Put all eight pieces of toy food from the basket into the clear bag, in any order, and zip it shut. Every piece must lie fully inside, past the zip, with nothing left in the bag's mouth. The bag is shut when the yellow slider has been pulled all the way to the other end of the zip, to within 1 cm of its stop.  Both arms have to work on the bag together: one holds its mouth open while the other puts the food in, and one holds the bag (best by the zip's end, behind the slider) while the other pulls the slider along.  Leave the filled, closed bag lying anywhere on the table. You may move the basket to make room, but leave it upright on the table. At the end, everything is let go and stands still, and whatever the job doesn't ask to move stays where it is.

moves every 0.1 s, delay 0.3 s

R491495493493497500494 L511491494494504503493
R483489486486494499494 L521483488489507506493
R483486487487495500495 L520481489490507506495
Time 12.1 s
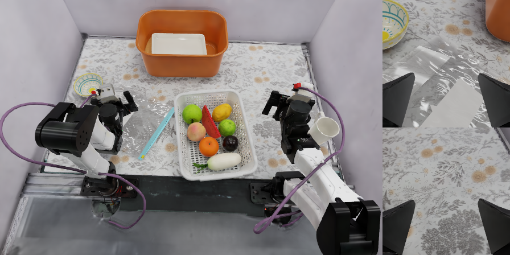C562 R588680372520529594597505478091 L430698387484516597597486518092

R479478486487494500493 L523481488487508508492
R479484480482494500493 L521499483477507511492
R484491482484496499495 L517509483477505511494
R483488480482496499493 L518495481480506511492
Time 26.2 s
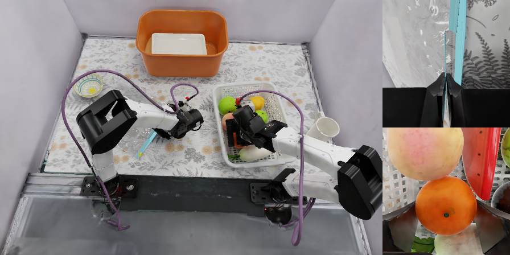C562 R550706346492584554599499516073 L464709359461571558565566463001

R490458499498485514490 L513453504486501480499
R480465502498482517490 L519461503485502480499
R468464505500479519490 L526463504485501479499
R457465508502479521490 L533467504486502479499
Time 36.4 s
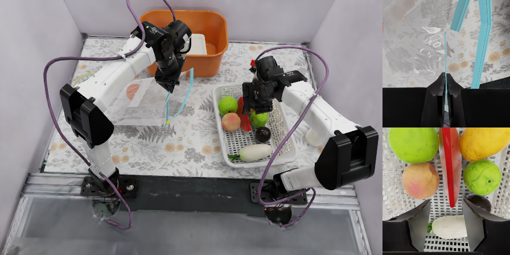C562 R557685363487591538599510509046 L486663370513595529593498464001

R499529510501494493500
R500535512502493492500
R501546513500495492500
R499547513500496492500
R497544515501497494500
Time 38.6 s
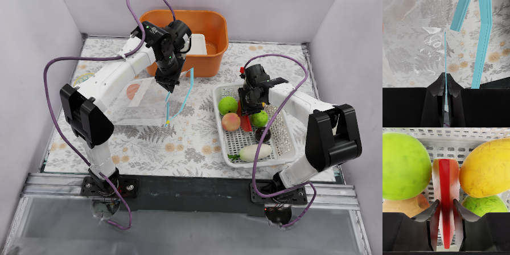C562 R557700371492592539599502516018 L486663370513595530593498464001

R489471489495508519490
R484477490493509523490
R475472493495510526490
R467465495497511528490
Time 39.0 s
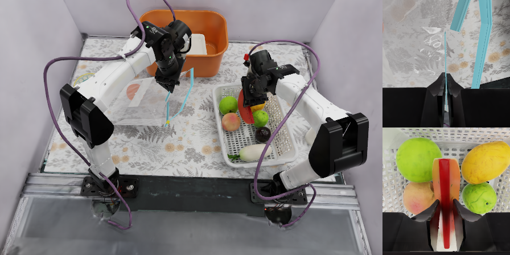C562 R555686372487590541599507515018 L486663370513595530593498464001

R458458494498511529490
R453453493499511530490
R448450493500511530490
R444449492500511530490
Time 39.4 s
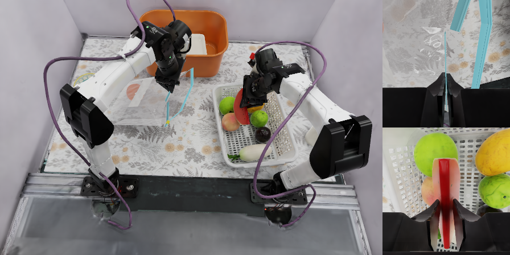C562 R550683369474589537596526505018 L486663370513595530593498464001

R442448493500511530490
R444449494499512531490
R445448494499512531490
R446448494499512531490
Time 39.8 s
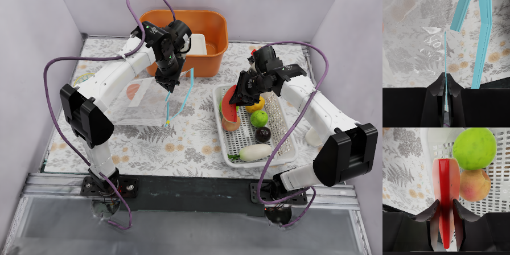C562 R537674367459582540588547495018 L486663370513595530593498464001

R447450493498511530490
R448453492497511530490
R463465495498509523490
R478474498499506516490
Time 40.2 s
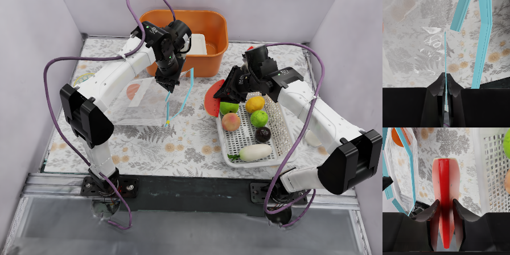C562 R521663366445570545573567487018 L486663370513595530593498464001

R491480502500505511490
R497484503501503507490
R498486501501502505490
R499488500502501504490
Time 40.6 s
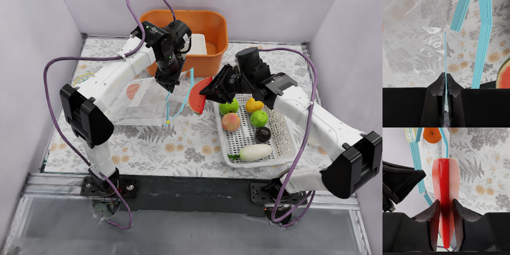C562 R510656364436560547559578481018 L486663370513595530593498464001

R499489500502501504490
R499491500502500503490
R500496500
hold
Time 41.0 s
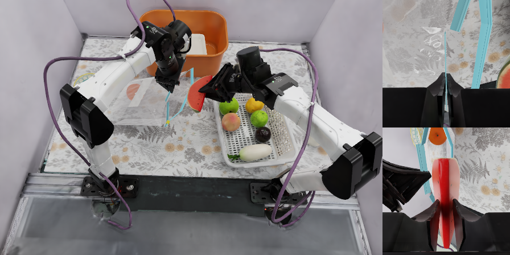C562 R509654365435558549556580479018 L486663370513595530593498464001

R500503500
R500503500
R500503500
R500503500
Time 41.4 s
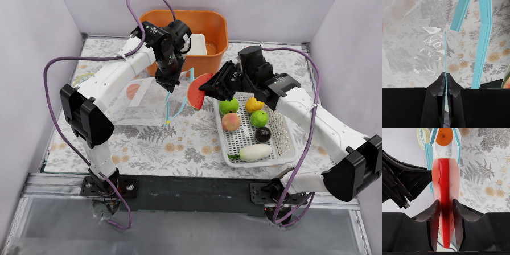C562 R509652365434556550554582481018 L486663370513595530593498464001

R500503500
R499503499
R499503499
R499502500
R500502500
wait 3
R486503505
R472505509
R469503511
R470504512502501502490
R476503514505503504490
R479509514506503504490
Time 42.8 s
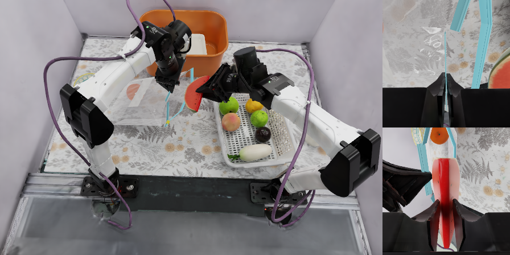C562 R505657365434559546557580478017 L486663370513595530593498464001

R479522513505503503490 L502500498
R479533512503503500490 L505500496
R476538511501503499490 L510498495499502496499
R472536513501503499490 L516497493499503492499
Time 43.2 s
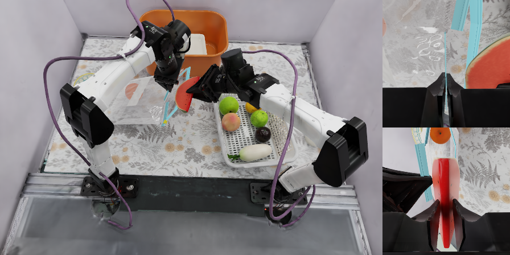C562 R498660367432557547555581480017 L484663371510595531594501466001

R469535513502503499490 L521496492498503490499
R475524511502503500490 L527496491498503487498
R482509507503502502490 L522494494499502489500
R494492507504503503514 L503495499501499497500
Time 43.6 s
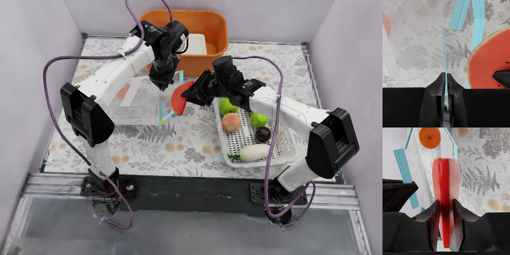C562 R493670370433558547556580480017 L479664372502595532594509467002

R497486508505504504514 L491496503502497501500
R498488506504503503513 L488496503502497503499
R499490505503503502500 L488497503502498504499
R500492503503502501500 L489499503501498504499
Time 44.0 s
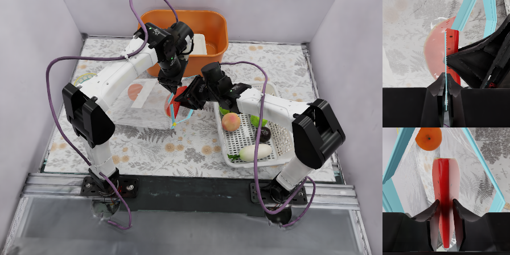C562 R488677371434559546557580479023 L489664369516595527593495463001

R500493501 L490501503501498504499
R500494499 L491501502501499504499
R511485495 L494501501500499503499
R521476491 L496501499
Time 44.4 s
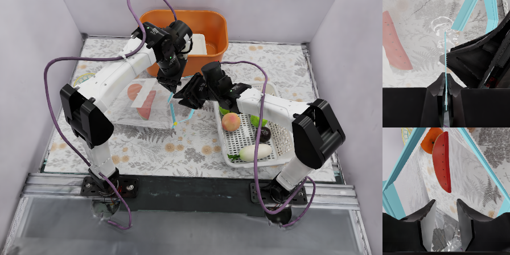C562 R488676372434558549556581479030 L488663369517594529593495464001

R530472489 L497501499
R536474486
R540482486497498497500
R538492485495497495500
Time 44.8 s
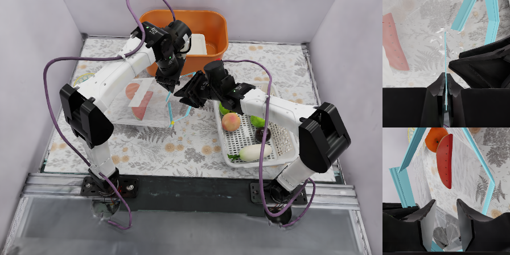C562 R490669371433554551553583482030 L486663370514594530594497465001

R535501483496491492500
R534506481498487490500
R531514480500481488508
R528517479503477487508
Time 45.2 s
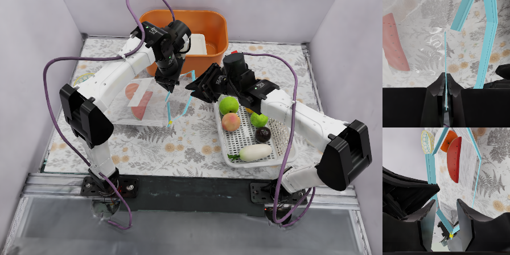C562 R500657369433551554551584484030 L486663370513595530594498465001

R525519478505474487510
R524519478506472487505
R524517477506471487508
R525515477507471488505
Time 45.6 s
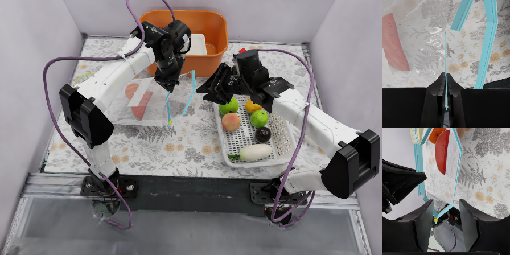C562 R509659365432556547560580492038 L486663370513595530594498465001

R524512478507470489508
R524509480508470489505
R523508480508470490508
R523510480507471490505
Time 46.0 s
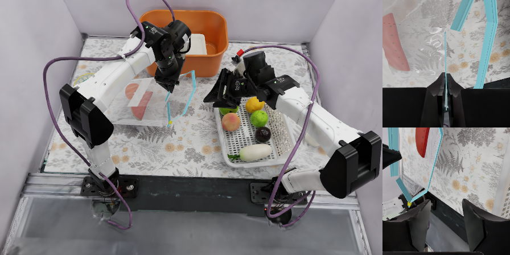C562 R517665360430562535569571512046 L486663370513595530594498465001

R524514479506471489508
R524515480505471489505
R524514481505471489508
R524513481505471490505
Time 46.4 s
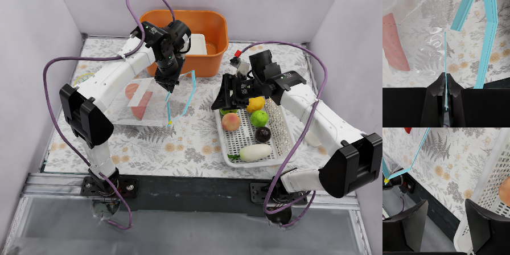C562 R524666355430567525571561536055 L486663370513595530594498465001

R525513480504471490508
R525512479504472490505
R525511479504472490508
R526512480504472490506
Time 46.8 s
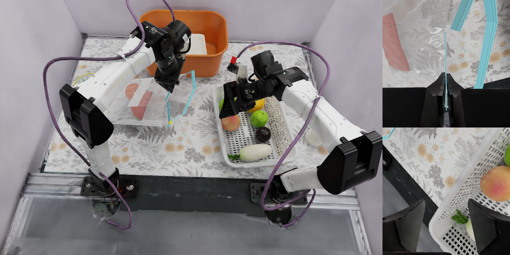C562 R531671351434574515567548557063 L486663370513595530594498465001

R527511482504473489505
R528511482504473489500
R528511482504474489500
R529511482504474489500
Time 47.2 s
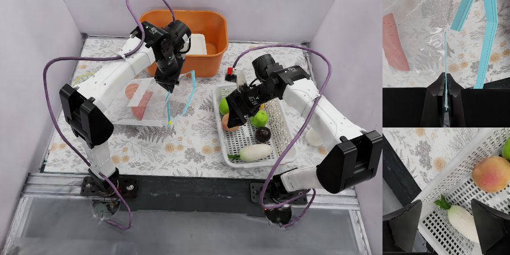C562 R537674346440580505554536576072 L486663370513595530594498465001

R530511481504474489500
R531512478504474488500
R531513475503474488500
R532515474502475487500
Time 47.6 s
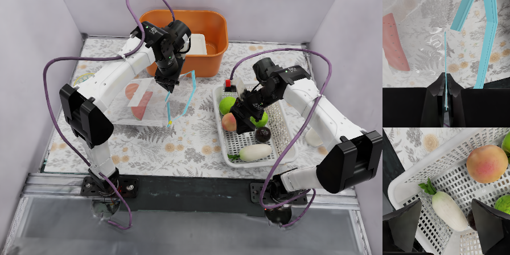C562 R544677344448586500538523590072 L486663370513595530594498465001

R531515475502474487500
R531515475501474487500
R523512479499481490500
R521511479498482491500
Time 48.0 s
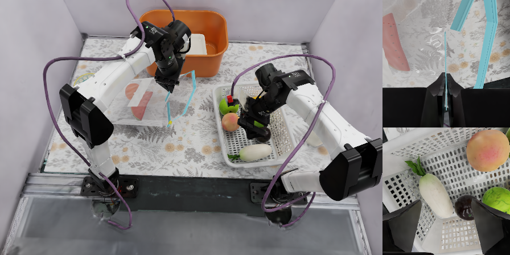C562 R552680341459591499519510598072 L486663370513595530594498465001

R519511479497483492500
R519511478497483492500
R514509480495487493500
R513508481495489494500
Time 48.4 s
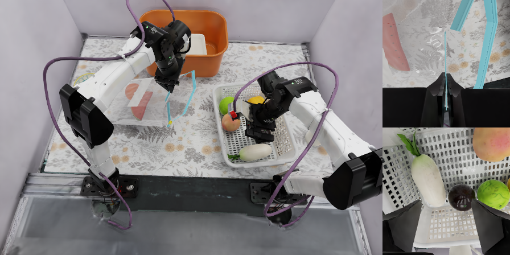C562 R559682339467595500502501600072 L486663370513595530594498465001

R511508481494490494500
R513509480494490494500
R512508480494489494500
R512508480494489494500
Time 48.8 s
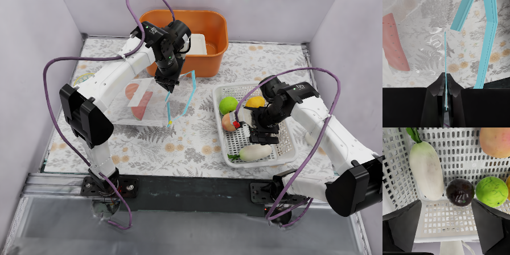C562 R562684337473596501491496599072 L486663370513595530594498465001

R511509480493490494500
R509508481492493495500
R507506482491495496500
R506506483490497497500
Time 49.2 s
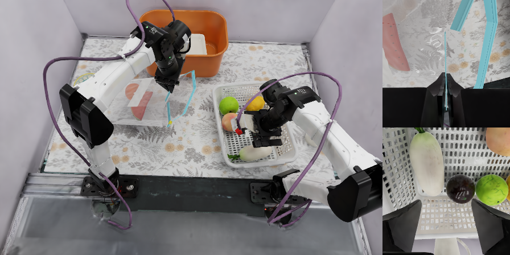C562 R565685336477597502483493598072 L486663370513595530594498465001

R505506482490497497500
R504506482490498498500
R504506482490498498500
R504505484491498498500
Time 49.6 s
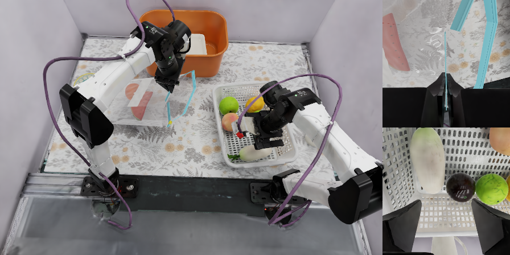C562 R566685336479598503479493598072 L486663370513595530594498465001

R502504487492499499500
R501503491494500500500
R499501494497500501500
R499500498
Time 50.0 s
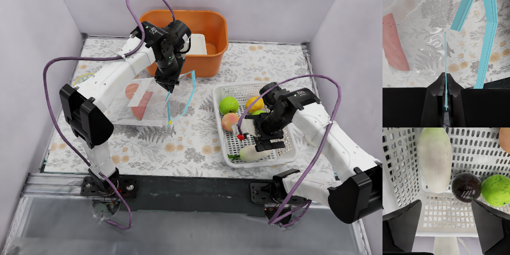C562 R567686333480598498478498597072 L486663370513595530594498465001

hold
hold
hold
hold
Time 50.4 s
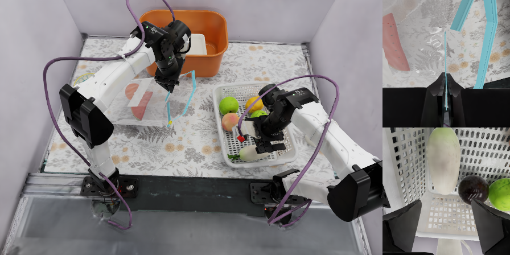C562 R567686331480598493477502597072 L486663370513595530594498465001

hold
R497514498
R494528495
R493532495
R490530501
R488527507504502501500
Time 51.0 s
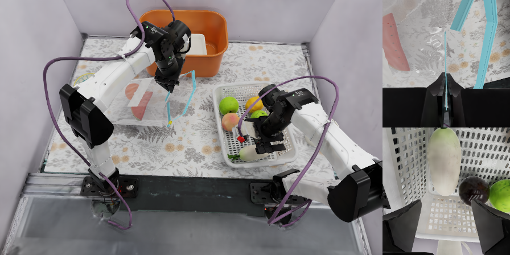C562 R567688330480598492476503597072 L486663370513595530594498465001

R488525508504502501500
R489524508504502501500
R491523507503503501500
R493523505502503500500
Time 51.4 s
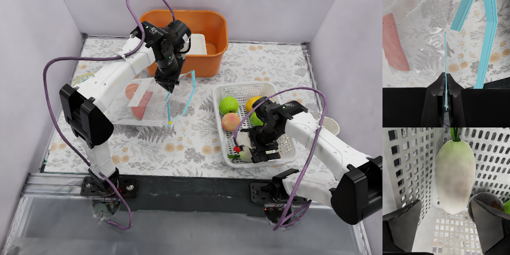C562 R565699327481598490475505597072 L486663370513595530594498465001

R494516505502502500500
R496509504
R497503505
R498501504
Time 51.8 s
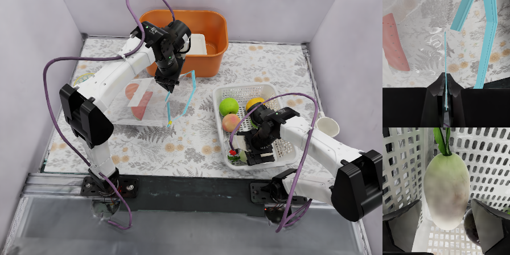C562 R563705327480598492475503597072 L486663370513595530594498465001

R498501504501502500460
R498501503501502500460
R499501503501501499460
R499501502501501499460
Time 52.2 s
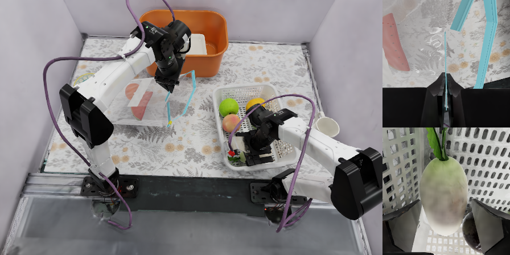C562 R563707327480598492476503597067 L486663370513595530594498465001

R500501502501500499460
R500501502501500500460
R501479502
R502458503
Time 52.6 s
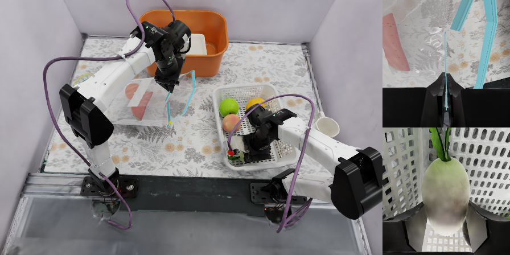C562 R563707328480598493477503597050 L486663370513595530594498465001

R501447504499504502490
R500444503498508504490
R501459496492514506490
R500471491488519507490
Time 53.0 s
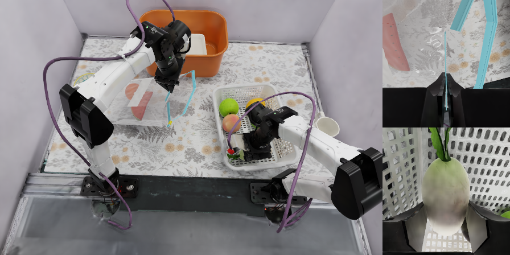C562 R562702329480598494477501597050 L486663370513595530594498465001

R496476491487522509490
R492477493487523511490
R489475496488523512490
R487475498488524513490
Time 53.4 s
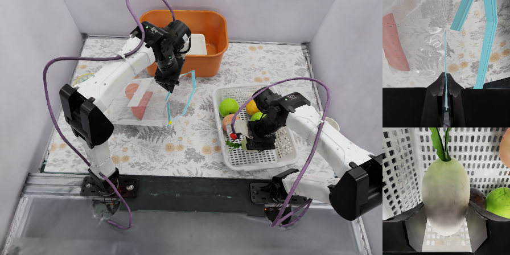C562 R561691332474597495489503599050 L486663370513595530594498465001

R485475499488524513490
R483475500489524514490
R481475502489525514490
R479475504489525514490
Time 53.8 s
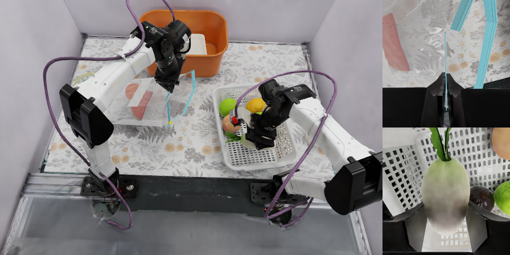C562 R559686332464593493511512599050 L486663370513595530594498465001

R477475506489525514490
R475475509490525514490
R473475511490526514490
R471474515491526515490
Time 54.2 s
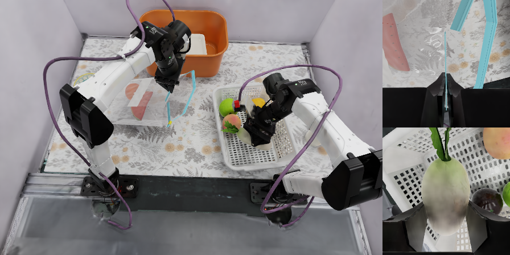C562 R554682333453588494532523592050 L486663370513595530594498465001

R469474518492526515490
R467474520492526515490
R466473521493526515490
R466473522493525515490
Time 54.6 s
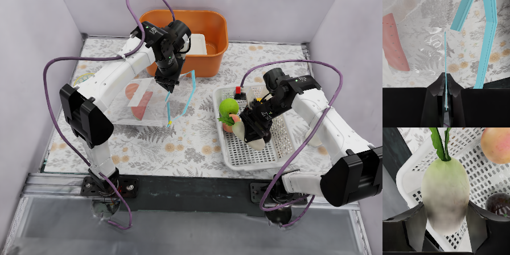C562 R548678335444583497550536579050 L486663370513595530594498465001

R465472521494525516490
R465471522494525516490
R466471522494525516490
R466471521494524515490
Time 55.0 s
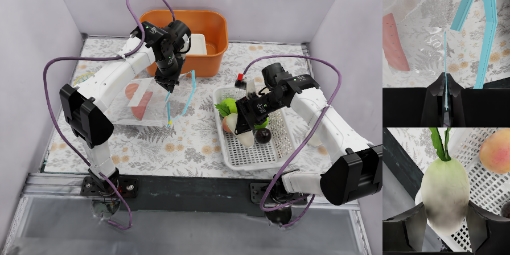C562 R541675340437578505564548560050 L486663370513595530594498465001

R467472521494524515490
R468473521495525515490
R470474522495526514490
R472475522495527513490
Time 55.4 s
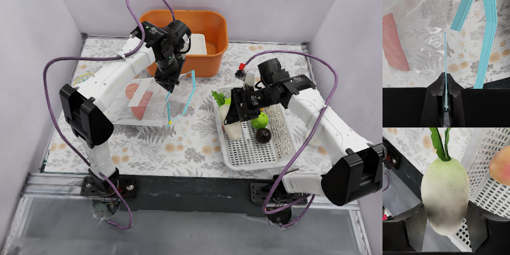C562 R531670345432572515571559539050 L486663370513595530594498465001

R473474523495527513490
R473473524496527513490
R475474524497526513490
R478475523498524512490
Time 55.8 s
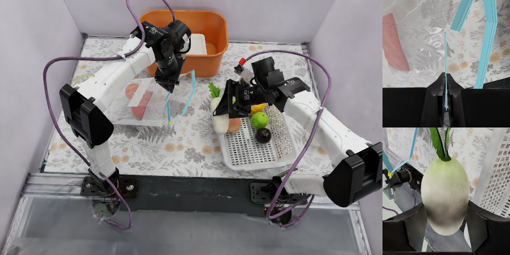C562 R522666350429566525571569517050 L486663370513595530594498465001

R482477521499521511490
R489480517501515508490
R491482516502513507490
R492484514502511506490
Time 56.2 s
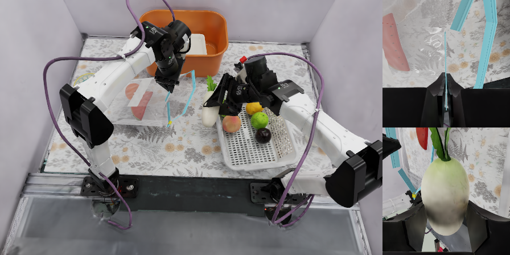C562 R515662355431563535566575496050 L486663370513595530594498465001

R491484513502510506490
R491484513502510506490
R491484514503509506490
R490484514503509506490
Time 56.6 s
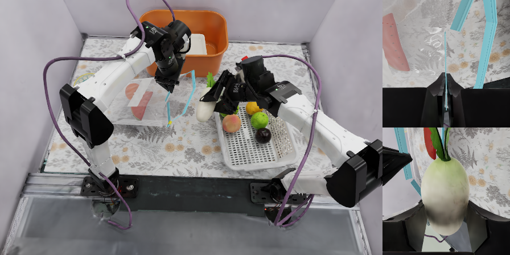C562 R512660357432561541561578486050 L486663370513595530594498465001

R492484513504507505490
R494485511505506504490
R497485510505504503490
R498485509506503503490
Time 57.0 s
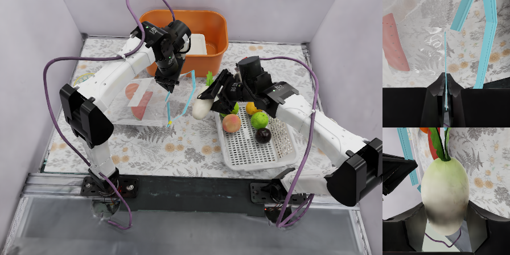C562 R510660358434560544558579479050 L486663370513595530594498465001

R498485509506502503490
R498485508506501503490
R498485507506501503490
R498487506505500502490
